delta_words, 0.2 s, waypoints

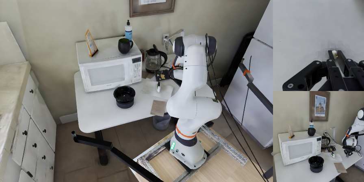R 413 1040 1098, 0 100 1, -46 -1 89, 14. Camera 1059, 0 68 74, 100 0 0

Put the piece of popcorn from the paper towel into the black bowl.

R up 28 near 2 tipaway 0
